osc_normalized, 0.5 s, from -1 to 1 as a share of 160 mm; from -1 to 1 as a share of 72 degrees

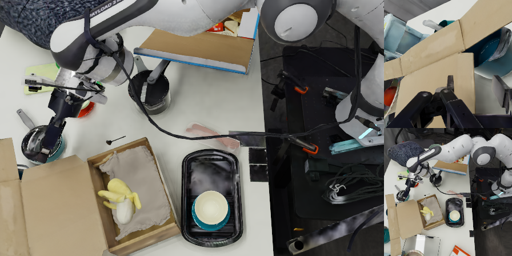R 838 222 135, 38 81 -45, 37 -57 -73, 51. Camera 438 498 854, 6 -46 -89, -100 -7 -3

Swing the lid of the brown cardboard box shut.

[0.048, 0.018, -0.067, 0.055, 0.021, -0.029, -0.14]
